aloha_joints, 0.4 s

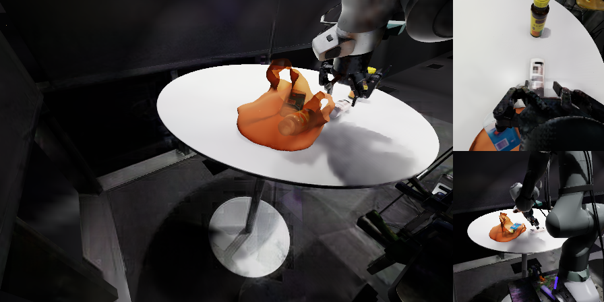R joints 2 16 1 -131 -44 141 -59, 533 -47 52, 7 -46 -89, -99 -16 1, 69. Camera 289 524 253, 64 -44 -62, -54 -84 4
[0.032, 0.283, 0.025, -2.285, -0.773, 2.454, -1.032, 0.78]

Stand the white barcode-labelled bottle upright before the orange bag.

[0.033, 0.380, -0.004, -2.242, -0.821, 2.499, -0.965, 0.78]
